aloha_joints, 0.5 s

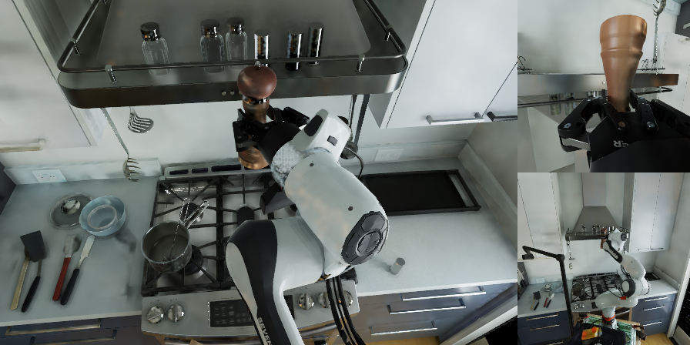R joints 55 -62 -22 -132 -4 153 -17, 401 155 794, 69 70 -18, -71 70 1, 50. Camera -58 -45 1196, 60 25 -76, 38 -93 -1
[0.961, -1.078, -0.392, -2.295, -0.061, 2.670, -0.300, 0.57]

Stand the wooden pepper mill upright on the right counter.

[0.985, -1.158, -0.458, -2.379, -0.079, 2.686, -0.372, 0.11]
